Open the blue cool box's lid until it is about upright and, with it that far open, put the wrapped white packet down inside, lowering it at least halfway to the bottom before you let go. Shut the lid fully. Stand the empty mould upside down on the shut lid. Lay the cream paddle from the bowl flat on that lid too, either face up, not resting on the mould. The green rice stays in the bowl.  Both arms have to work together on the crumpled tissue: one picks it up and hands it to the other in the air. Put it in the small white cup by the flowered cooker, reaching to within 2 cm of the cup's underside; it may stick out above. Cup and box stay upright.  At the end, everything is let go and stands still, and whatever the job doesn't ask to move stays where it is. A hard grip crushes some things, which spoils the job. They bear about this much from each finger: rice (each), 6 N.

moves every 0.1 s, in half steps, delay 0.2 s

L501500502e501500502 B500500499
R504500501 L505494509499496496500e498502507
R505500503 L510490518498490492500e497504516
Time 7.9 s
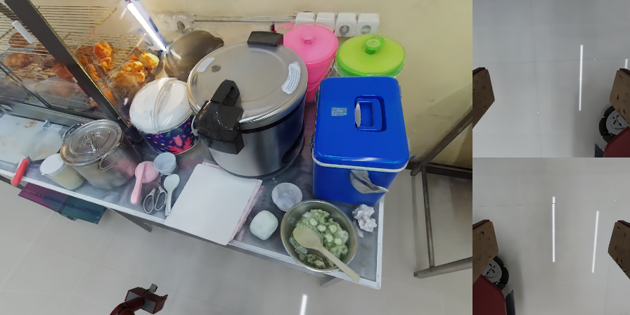C557 R564808197508598519595499468074e541705121 L366806266505597523594503467074e337705190 E500535

L519486525497488490500e495506525
L523482530494486487500e496508533
L529476537492482484500e494510540
L537468543490480482500e493510549
L544460544487482479500e493510555
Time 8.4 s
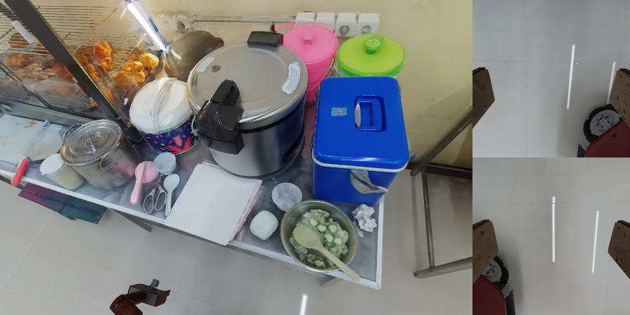C557 R564808197508598519595499468074e541705121 L370804271511598519597494476074e337706196 E500535

L553452546486482477500e492508559
L559444544486482475500e493506563
L564432542483484474500e493502568
L567420539479486473500e493500574
L571408536478490471500e492496578
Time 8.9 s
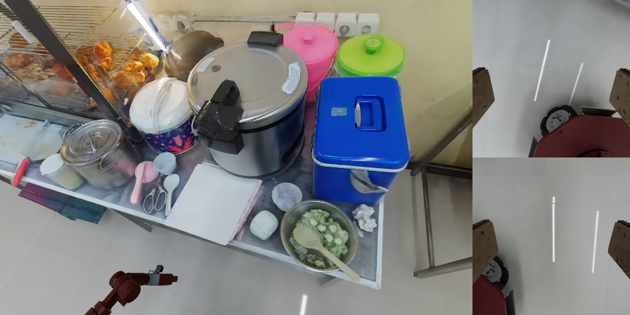C557 R564808197508598519595499468074e541705121 L384792281528596509596473496074e335708211 E500535

L570396528478494471500e490492579
L567386518476500472500e490488579
L562376509475504475500e491484581
L554370497474508477500e492478578
L545362489476514478500e489474577
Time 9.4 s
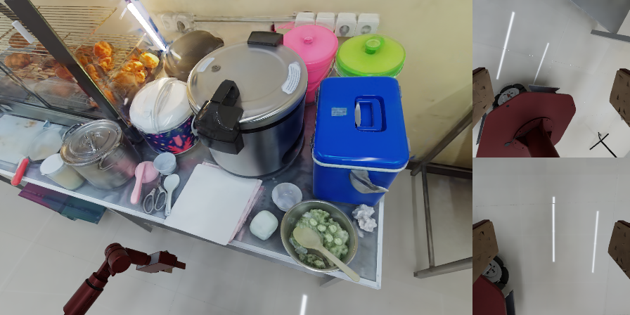C557 R564808197508598519595499468074e541705121 L402766288551586489586450511074e333706231 E500535

L531360479479518480500e488470573
L518364471480520483500e488468567
L505366463481524487500e488464567
L490372457482528491500e490462564
L477380455485530494500e488460561
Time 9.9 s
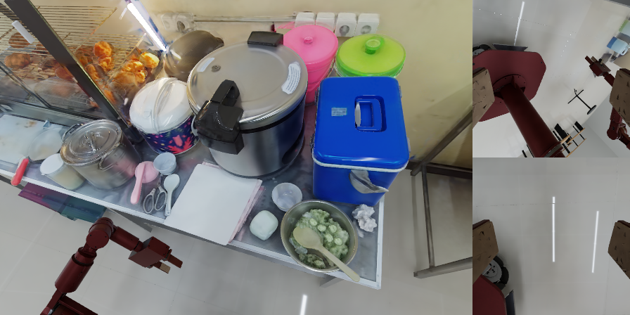C557 R564808197508598519595499468074e541705121 L411730282561570463578438511074e331699251 E500535

L468388454489530497500e488460554
L460398454491530499500e488460548
L453410454494530500500e486460542
L448420458495528504500e487462538
L446432465497526505500e490464533
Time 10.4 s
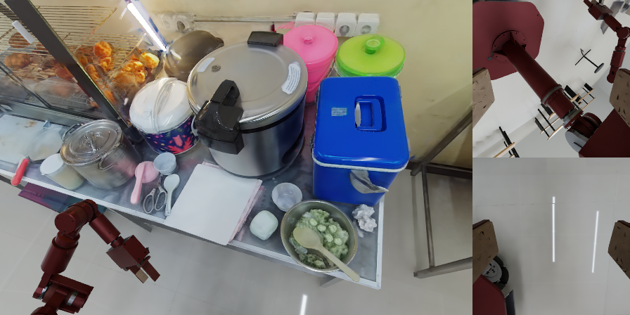C557 R564808197508598519595499468074e541705121 L403700270549562439577436497074e328689265 E500535

L450442468499524504500e490468527
L453452473501520504500e490472522
L460464480501516504500e491476518
L465472484501514504500e494480515
L475480489501510504500e495486510
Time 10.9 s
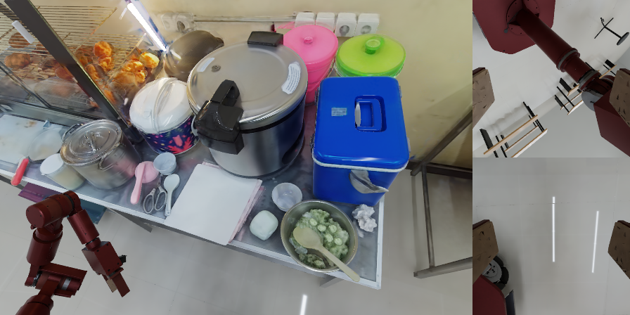C557 R564808197508598519595499468074e541705121 L390684261532563429577439481074e326680273 E500535

L487488492501506502500e497492505
L494496496e498498501
hold
hold
hold
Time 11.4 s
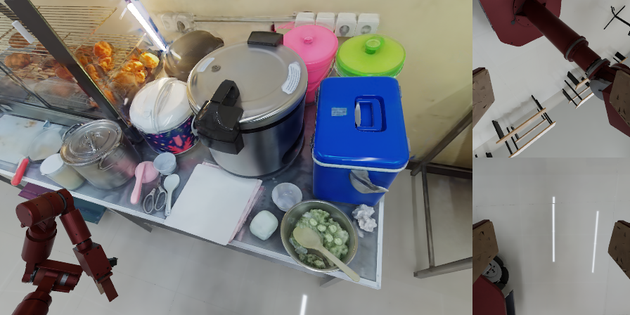C557 R564808197508598519595499468074e542704121 L385681259526564428577441476074e325677275 E500535

hold
R506498494e505498496
R530492482496504501500e518496490
R560482466494506500500e539490483
R587468450492508501500e556482473
R608452439490510503500e573474466
R622432437490510503500e589462463
R631408438492508502500e601450461
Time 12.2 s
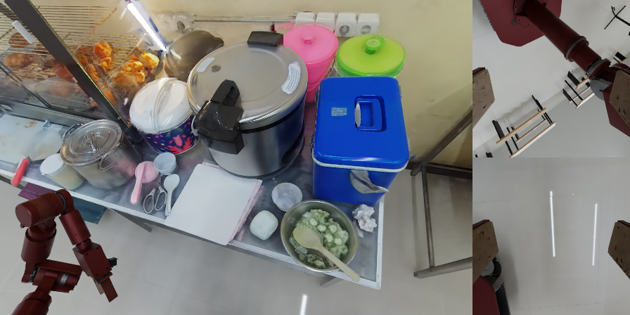C557 R578803189507599514593498463074e551701117 L385681259526564428577441475074e325677275 E500535

R632386446492504502500e609436460
R621364458493498504500e615422466
R606342471493492504500e618408474
R580328482492486507500e613398484
R560314491490478508500e612384495
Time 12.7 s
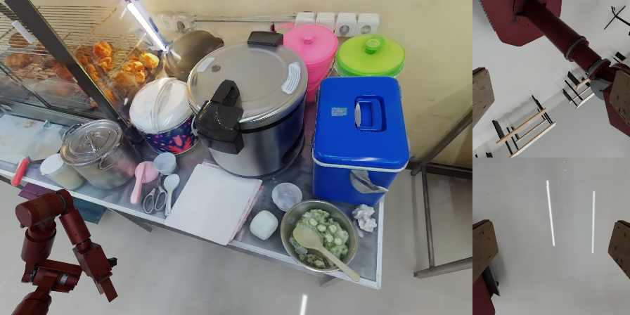C557 R610773175503600506591500460074e578685108 L385681259526564428577441475074e325677275 E500535

R534310500490472508500e605374506
R508310504486466509500e594368518
R485316501482460508500e585368533
R468328494477456507500e568370541
R456340487473452507500e559372552
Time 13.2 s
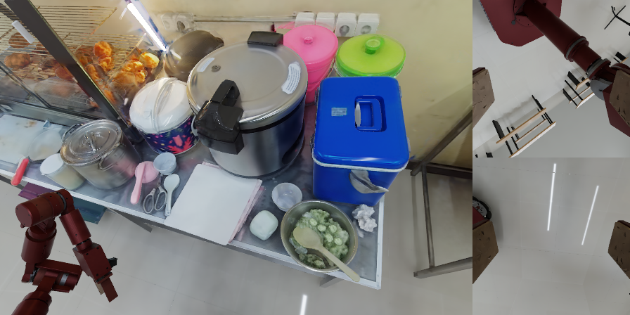C557 R620724174495600495598504483074e605654109 L385681259526564428577441475074e325677275 E500535

R456356483472454505500e544382557
R453368478470456506500e532394559
R457390472470458504500e523408558
R465408476473464502500e515424552
R474422479477470501500e509438546
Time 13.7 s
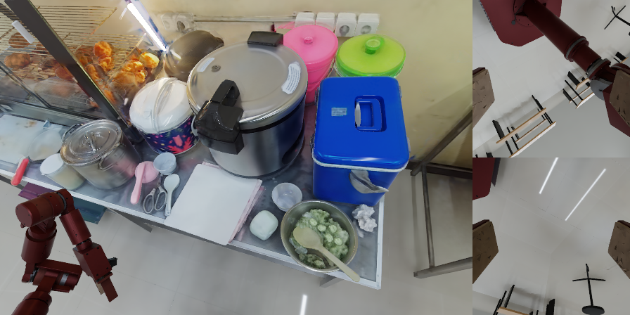C557 R608684169496595468597512522074e618624122 L385681259526564428577441475074e325677275 E500535

R484446484484478501500e505456534
R491470490489488499500e502474520
R497488497496496499500e501490510
hold
hold
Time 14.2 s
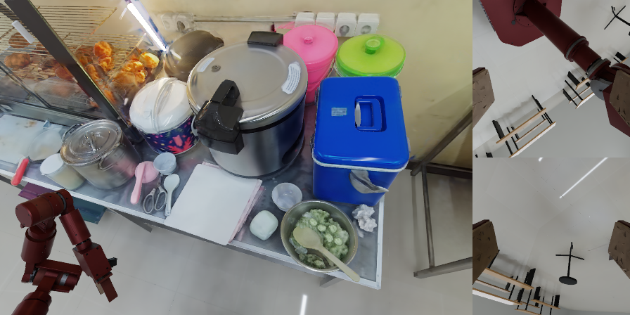C557 R603669165503588453590518539074e620610131 L385681259526564428577441475074e325677275 E500535

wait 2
R505494509e500494506
R519478532504498494500e501478521
R533456563509496489500e501458542
R542434596512494486500e498440566
R541416625515488482500e491426589
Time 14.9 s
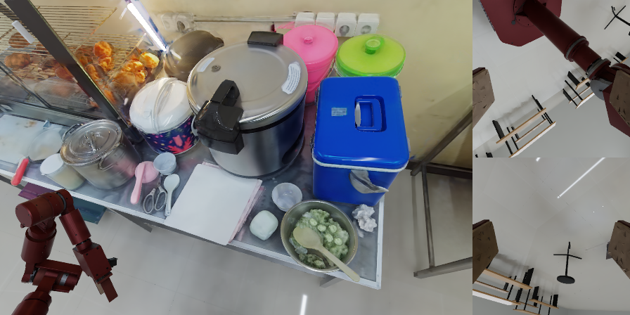C557 R606665170506589455590515540074e620606136 L385681259526564428577441475074e325677275 E500535

R529402653519484481500e481420609
R507392679522478484500e469420630
R475392698522472491500e454426646
R437398709522468495500e437438658
R401412708519464500500e422454663
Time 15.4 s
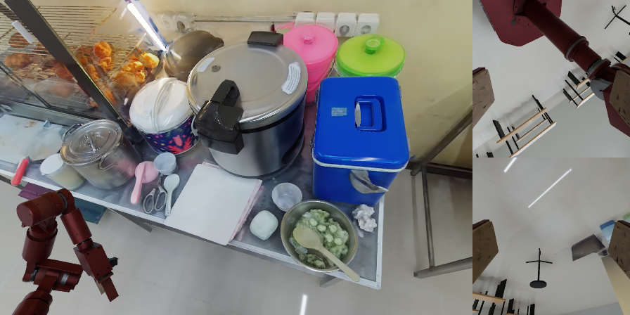C557 R612641208523594474584494553074e615588161 L386681260526564428577441475074e325677275 E500535

R365432697517462507500e406470660
R340456678513462515500e396488649
R325476651507460521500e387502636
R317496622501462523500e386514620
R328510591499468523500e391522597
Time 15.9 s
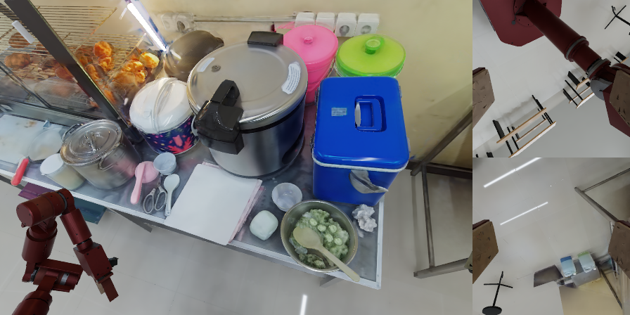C557 R581622259521598497563488577074e593579201 L385681260526564428577441475074e325677275 E500535

R339518566495472523500e399526578
R371520543494478519500e417524555
R404520523494484515500e440520536
R444512510497492509500e466512519
R478504505e487504506
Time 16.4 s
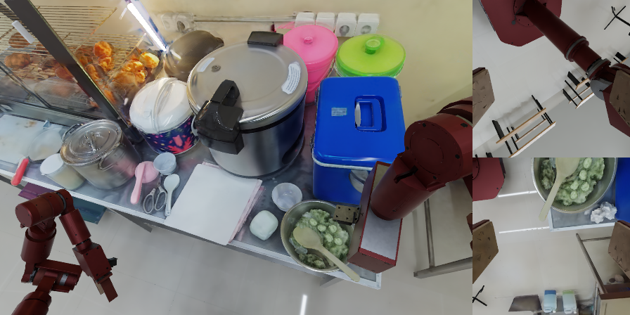C557 R539624279502600498541501591074e567583224 L385681259526564428577441476074e325677275 E500535

R496502501
hold
hold
hold
hold
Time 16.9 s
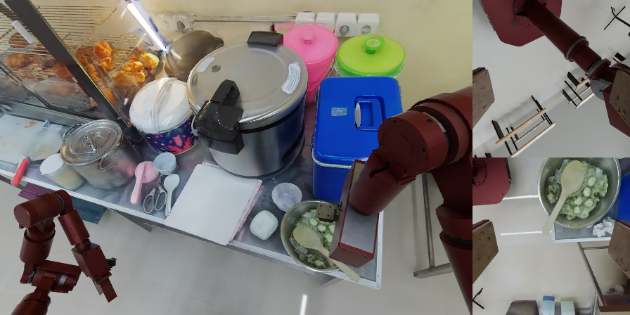C557 R534625281499600497539503592074e563585227 L384681259526564428577441476074e324677274 E499538

E450655
E450655
E480611
E499541
E500506
hold
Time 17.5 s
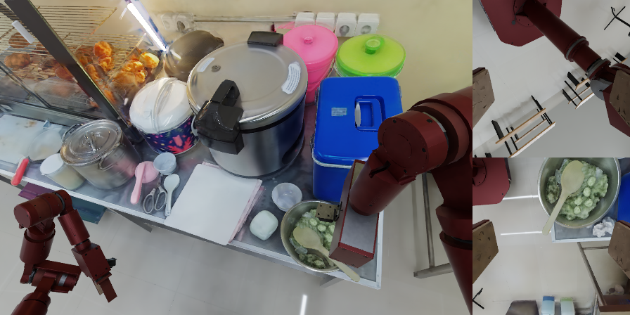C557 R534625281499600497539503592074e563585227 L384681259526564428577441476074e324677275 E490565

hold
B505500501
B510499503
B515499505
B518499506
B519499506
B519498506
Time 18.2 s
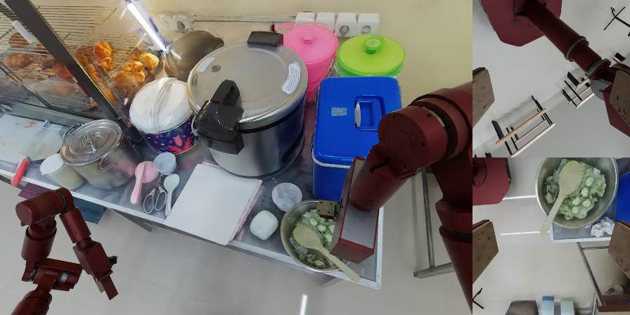C557 R535625283499600497539503592074e564585229 L385681261526564428577441476074e325677276 E490566

B519498507
B519498507
B519498507
B519498507
B519498507
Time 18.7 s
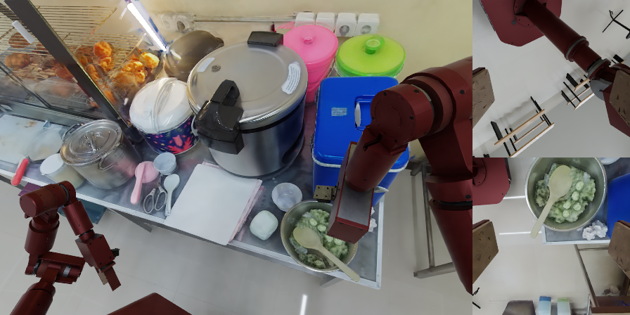C557 R535625290499600497538503593074e565585236 L386681266527564428577441477074e325677281 E490566

B519498507
B519498506
B519498506
B519498507
B518498507
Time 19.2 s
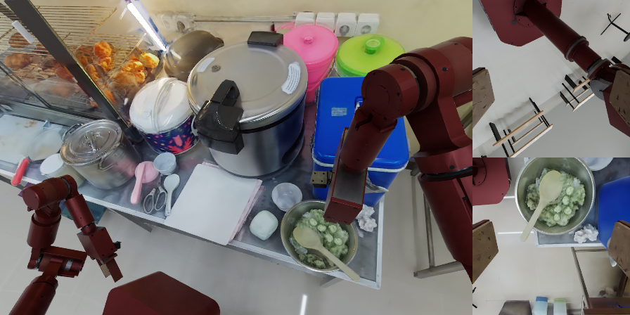C557 R535625298499600497536503593074e565585244 L386681271529564429578441478074e325677285 E490566

B518498507
B518498507
B519498507
B519498507
B519498507
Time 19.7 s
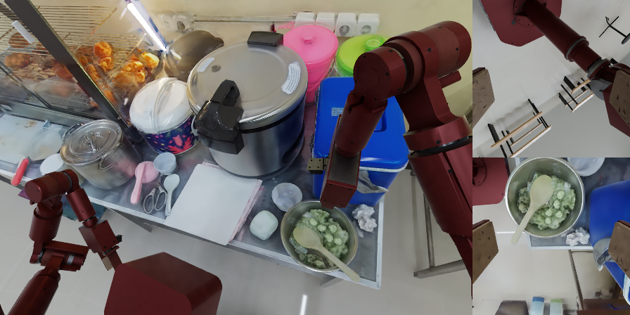C557 R534625305499600497534503594074e566585252 L386681276530564429578441480074e325677288 E490566

B519498507
B519498506
B519498506
B519499507
B519499507
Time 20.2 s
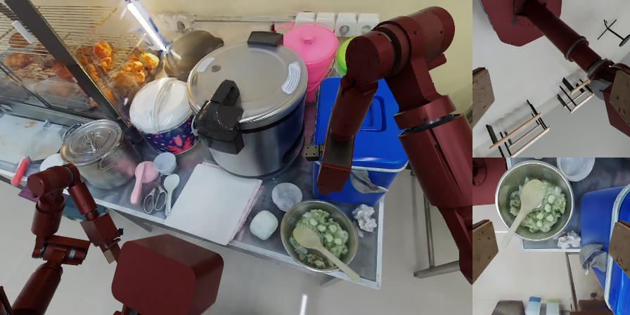C557 R534625312499600497533503594074e566585260 L386681281531564430578441481074e325677292 E490566

B518499507
B518499507
B519499507
B519499507
B519499507
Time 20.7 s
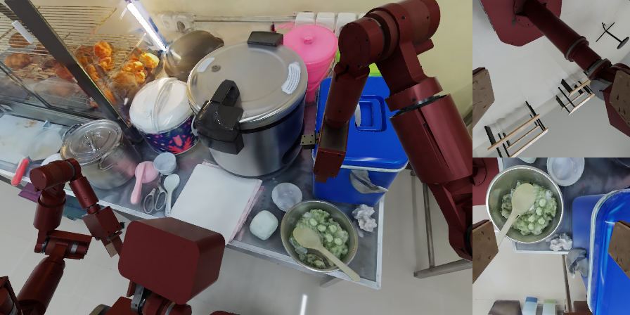C557 R533625320499600497531503595074e567585268 L386681286532564430579441482074e325677296 E490566

B519499506
B519499506
B519500507
B519500507
B519500507
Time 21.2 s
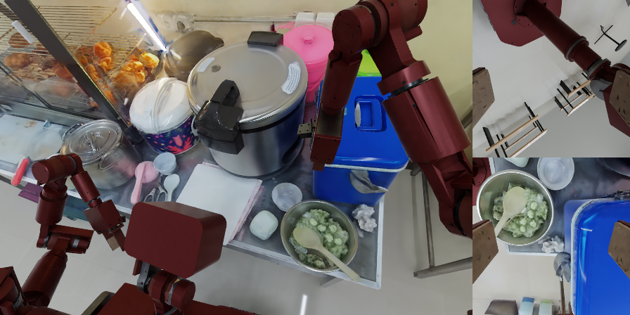C557 R533625327499600497530503595074e567585276 L386681291533564431579441483074e324677300 E490566

B519500507
B519500507
B519500507
B519500507
B519500507
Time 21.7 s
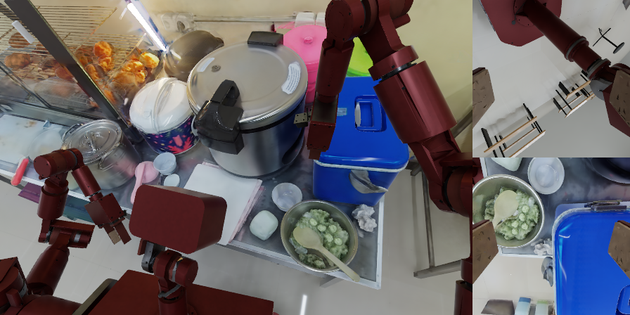C557 R532625335499600497528503596074e567585284 L386681296534564431579441485074e324677304 E490566

B519500506
B519500506
B519500507
B519500507
B519500507
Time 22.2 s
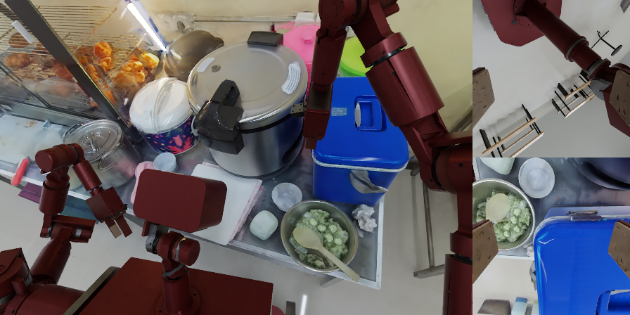C557 R531625342500600497527503596074e567585292 L386681301536564432580441486074e324677308 E490566

B519500507
B519500507
B519500507
B514500505
B509500503
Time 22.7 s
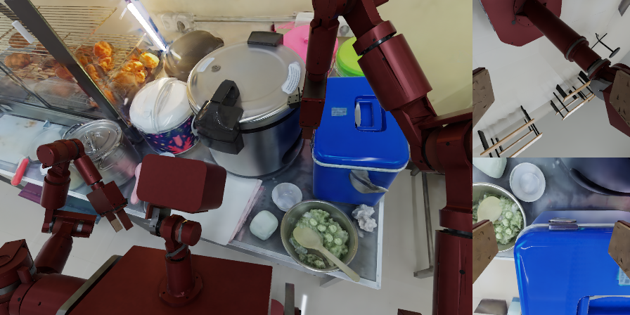C557 R530625349500600497525503597074e567585300 L385681306537564432580441488074e323677312 E490566

hold
hold
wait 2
R502512499500498500494
R504524499500498500494
R506528498498500501489
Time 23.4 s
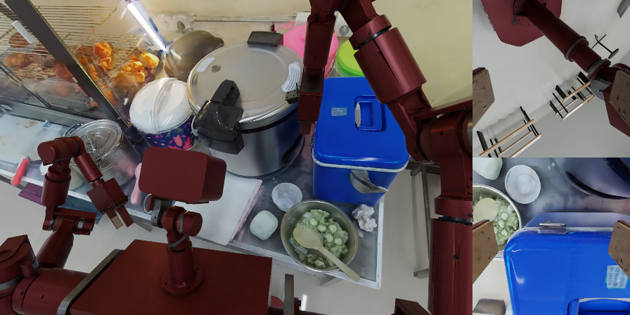C557 R530626352500600497524503597072e567585303 L385681308537564433580441488074e323677314 E490566

R506528498498500501489
R504516499500500500493
R504516501
R504524499
R506528498
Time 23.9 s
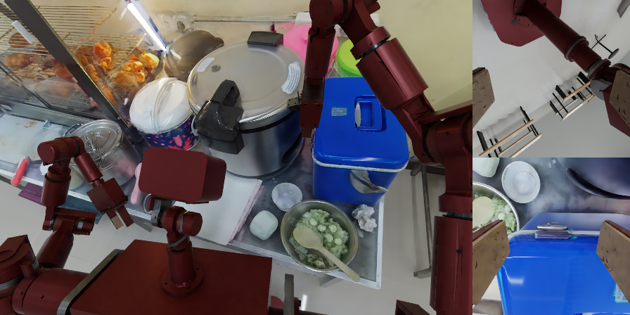C557 R531632352499600497523503597057e572589305 L385681308537564433580441488074e323677314 E490566

R504524499
R504524499
R506526498
R506526498
R504526499
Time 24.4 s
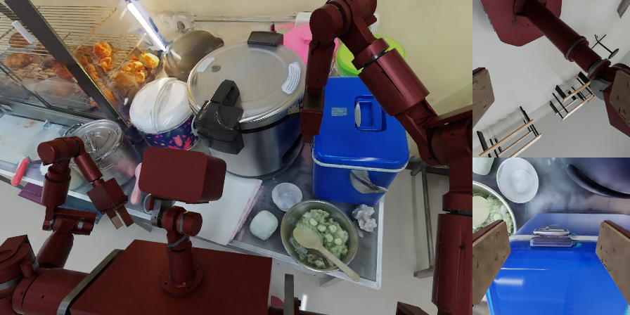C557 R532638352500600497523503597057e576593305 L385681308537564433580441488074e323677314 E490566

R504528499
R504522499
R504510499
hold
R500500500499498498494
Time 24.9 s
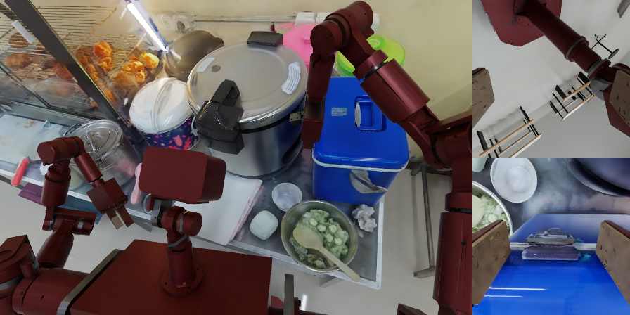C557 R533644351500600497523503597057e579596306 L385681308537564433580441488074e323677314 E490566

R500500500499498498494
R500500500500500500489
R500502500500500500489
R500500500500500500489
R500500500500500500489
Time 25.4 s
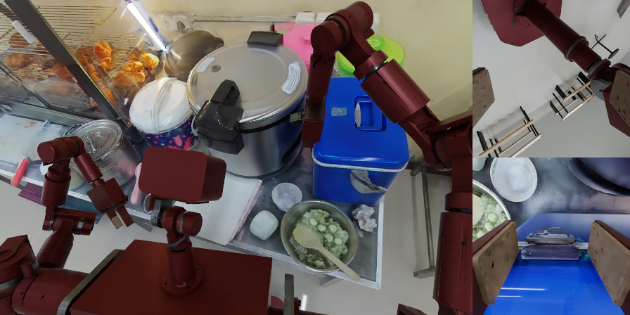C557 R533644351500600497523503597044e579597306 L385681308537564433580441488074e323677314 E490566

R500500500500500500489
R500500500500500500494
R498500501500500500494
R501466502503500516494
R502430501508500533504
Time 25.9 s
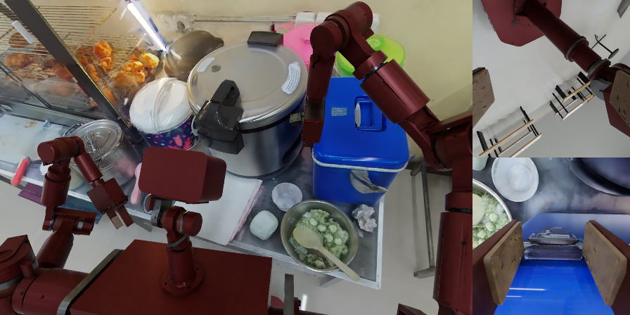C557 R533644351500600496523504597038e580596306 L385681308537564433580441488074e323677314 E490566

R509418502509502539500
R515418500509502537500
R520420498509500537500
R526422496509500539500
R532424495511502538500
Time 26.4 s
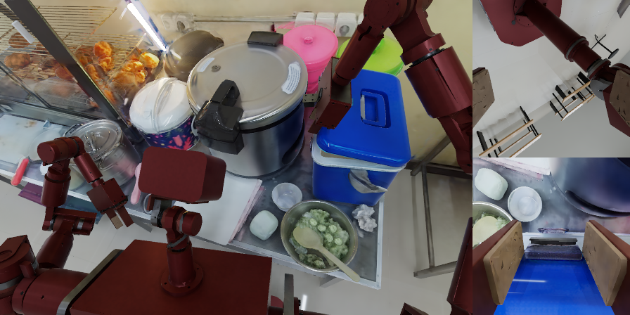C557 R534627351471596503523504597038e591595301 L385681308537564433580441488074e323677314 E490566

R536426494511502536500
R542430494509502537500
R546432493509500539500
R549436490509500539500
R555440488509502537500
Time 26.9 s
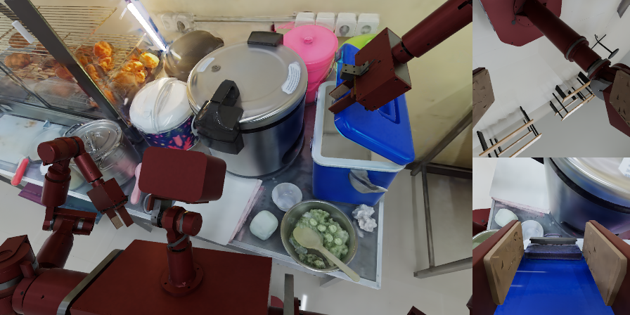C557 R543607350440579512523503597038e606598292 L385681308537564433580441488074e323677314 E490566

R557446487509502537500
R563448487510502539500
R545466491506500527500
R530482495503500516500
R524486495503500511500
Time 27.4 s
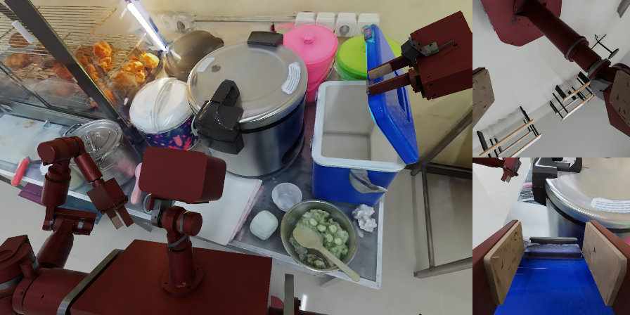C557 R558593346417553518523503597038e617605284 L385681308537564433580441488074e323677314 E490566

R524486495504500513500
R524486495504500513500
R522488496503500511500
R522488496503500511500
R524488495504500513500
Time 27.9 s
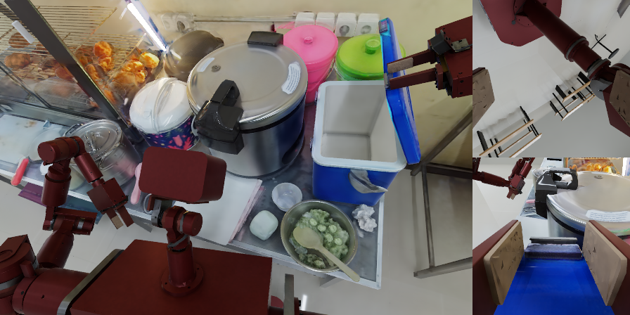C557 R564589345411542519523503597038e621608281 L385681308537564433580441488074e323677314 E490566

R524488495504500513500
R525490494502500514500
R525490494502500514500
R524490495503502511500
R524492495503502511500
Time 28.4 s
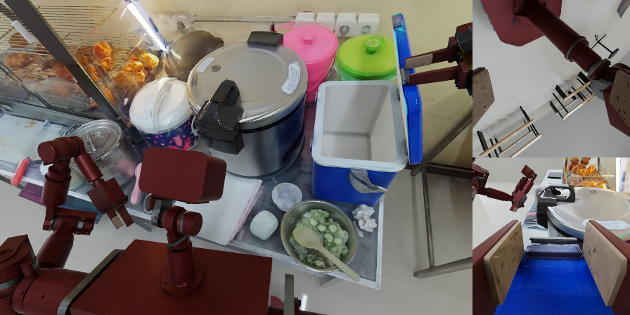C557 R571586343407530520522503597038e624612279 L385681308537564433580441488074e323677314 E490566

R525494494504500513500
R525494494504500513500
R525494494504500513500
R525494494504500513500
R526494496503500511500
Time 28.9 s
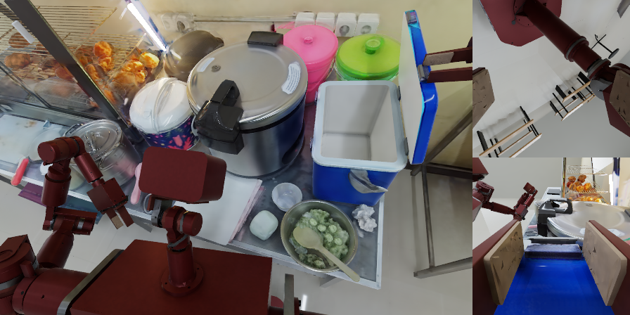C557 R577584342404518522523502597038e627616276 L385681308537564433580441488074e323677314 E490566

R524496495503500511500
R525496494502500514500
R527496494502500514500
R527498494503500511500
R527498494503500511500
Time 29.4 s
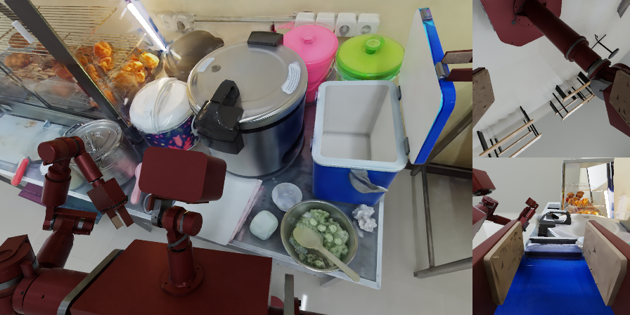C557 R584583340403506523523502597038e629620274 L385681308537564433580441488074e323677314 E490566

R524498495503500511500
R512500498502500508518e500520506
R502500499501500502518e498514507
R500500500500500500506
hold
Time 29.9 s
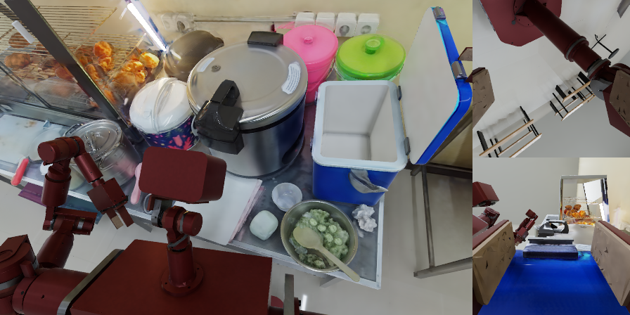C557 R590582339403497524524502597053e630623273 L385681308537564433580441488074e323677314 E490566

hold
hold
R498470494493506498518
R497438489487512498518
R480440483484518494500
R467454481477524494500
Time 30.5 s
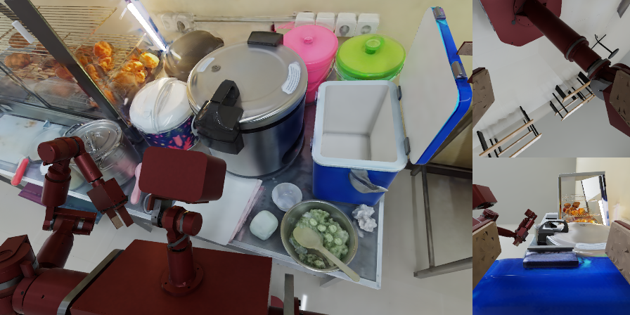C557 R590578339403499526526506596072e630622272 L385681308537564433580441488074e323677314 E490566

R465458479475526493500
R464458477477526492500e511472467
R462458478477526492500e504466478
R463458480477524492500
R462456478477524492500
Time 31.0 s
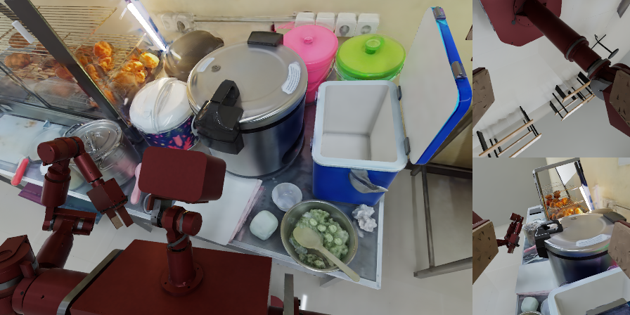C557 R580566334412513545547525585074e634614262 L385681308537564433580441488074e323677314 E490566

R462456476477526492500
R462458476477526492500
R460456477476524490500
R477474486488512495500
R492492494
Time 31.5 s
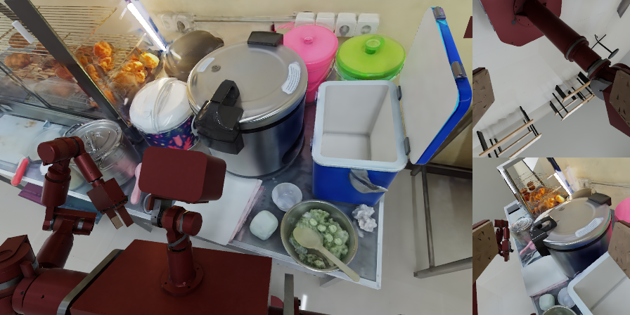C557 R571555328426531560567540562074e631601261 L385681308537564433580441488074e323677314 E490566

hold
hold
hold
R493502504498500499500e497496505
R476512511492498500500e491494513
R452526522482498503500e486492523
